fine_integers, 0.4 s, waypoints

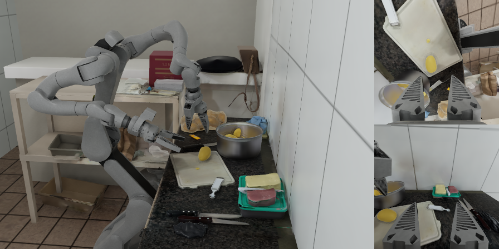R 357 -273 206, 93 -3 -36, -2 -100 3, 119. L 415 -8 180, 8 33 -94, -96 29 2, 89. Camera 539 -1766 847, -10 93 -34, 99 10 0
35662,-27321,20617,25621,-68,17547,11852,41490,-801,17954,-17039,22958,3180,8872

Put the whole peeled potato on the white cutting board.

35662,-27321,20617,25621,-68,17547,11852,41363,-267,19370,-17179,22841,3174,9014
